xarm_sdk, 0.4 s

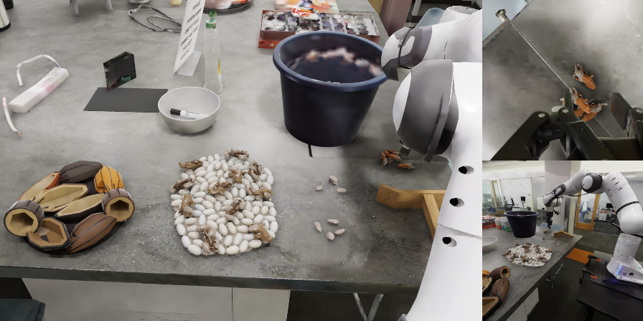R 699 -224 65, 3 4 -100, -74 67 1, 47. Camera -124 199 717, 76 -1 -65, 0 -100 1
arm.set_servo_cartesian([698.8, -224.1, 65.1, 179.7, 2.8, -132.1])
arm.set_gripper_position(449)

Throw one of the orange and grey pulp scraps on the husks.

arm.set_servo_cartesian([694.1, -234.0, 17.5, 179.6, 0.0, -123.2])
arm.set_gripper_position(451)
